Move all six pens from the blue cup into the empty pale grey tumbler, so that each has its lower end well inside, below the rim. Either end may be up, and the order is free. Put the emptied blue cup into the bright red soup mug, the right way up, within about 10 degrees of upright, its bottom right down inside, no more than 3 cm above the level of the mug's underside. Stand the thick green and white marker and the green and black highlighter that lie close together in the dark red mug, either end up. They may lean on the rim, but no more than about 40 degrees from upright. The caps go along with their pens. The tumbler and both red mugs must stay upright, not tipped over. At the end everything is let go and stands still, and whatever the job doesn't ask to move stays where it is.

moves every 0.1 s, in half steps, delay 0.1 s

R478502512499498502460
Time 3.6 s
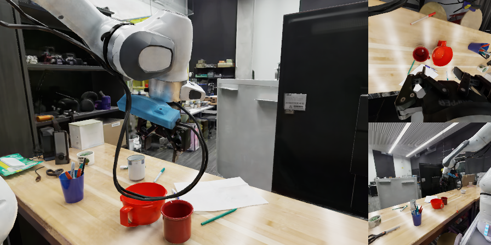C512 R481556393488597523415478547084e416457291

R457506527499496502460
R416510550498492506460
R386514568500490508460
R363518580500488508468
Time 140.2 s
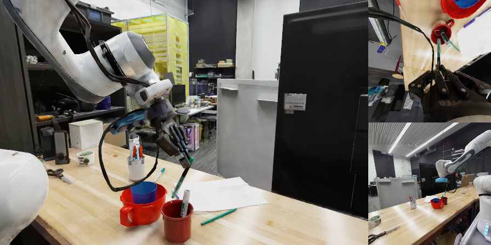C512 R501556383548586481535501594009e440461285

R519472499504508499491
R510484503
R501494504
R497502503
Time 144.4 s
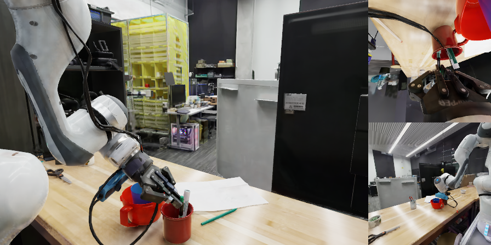C512 R495584382575563480534490594009e434455314

hold
hold
R501498498500500500518
R501498498500500500518
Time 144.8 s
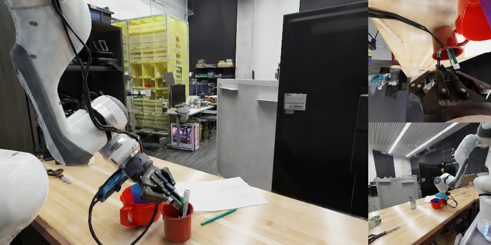C512 R495584382575563480534490594009e434455314

R500498500500500500518
R498498499500498500509
hold
hold
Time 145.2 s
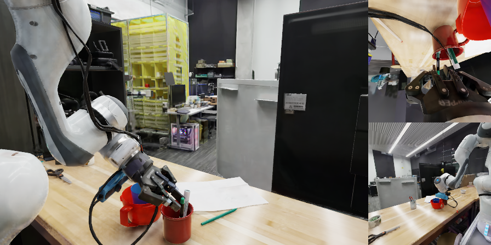C512 R495584382575563480533490594028e434455314

hold
hold
hold
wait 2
R491480502
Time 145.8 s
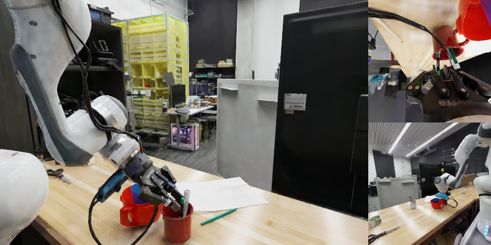C512 R495584382575563480533490594028e434455313

R482462503
R468426503500502500540
R457396498498502501540
R449368495498502501540
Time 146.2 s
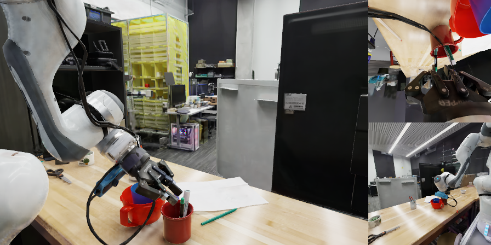C512 R492577384576563482533488594039e434456306

R445352496497502503540
R447356495496502505536
R453368496496502505527
R462402495494502505518
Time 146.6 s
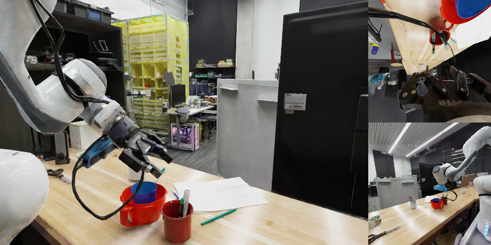C512 R486556384576562482533487594075e435458290

R470430497494502505509e499510468
R476462497493502504500e496502493
R482482497491502503500
R490492497491502503500
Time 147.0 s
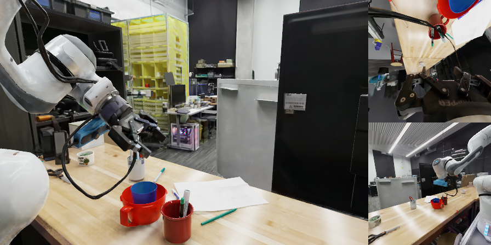C512 R483547384576563484532486594084e435460283

R493496496491504503500
R493496496491504503500
R492496498493504504500
R494496500493504502500
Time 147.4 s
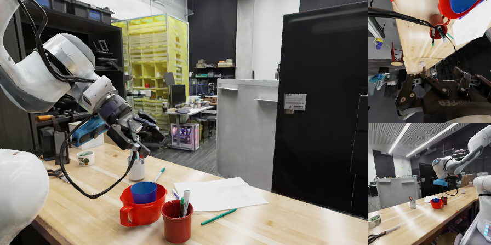C512 R483547383575563483532487594084e435460283

R497498503
R498500506
R498502506
R499502504
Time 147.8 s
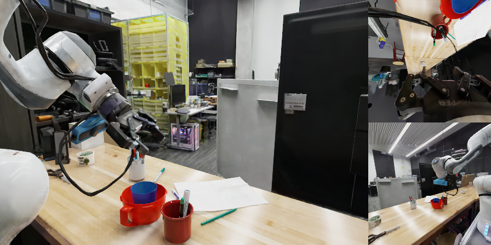C512 R482546383575563480534490594084e435460285

hold
hold
hold
hold
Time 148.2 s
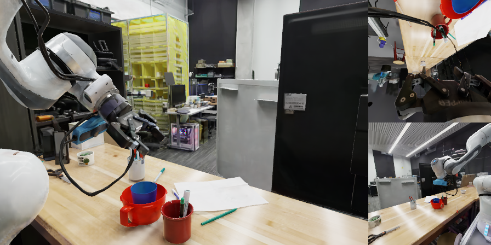C512 R482547384575563479534491594084e435459286

hold
hold
hold
hold
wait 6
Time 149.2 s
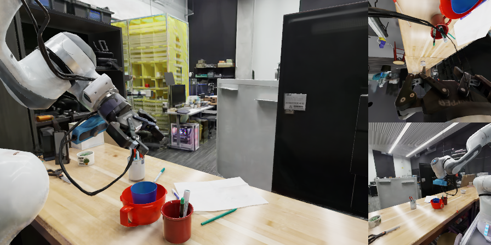C512 R482546384575563480534490594084e435459286

hold
R501504498
R501504498
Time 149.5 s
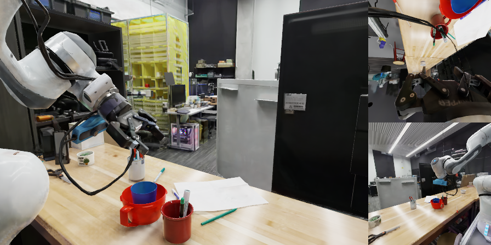C512 R482546384575563480534490594084e435460286

done
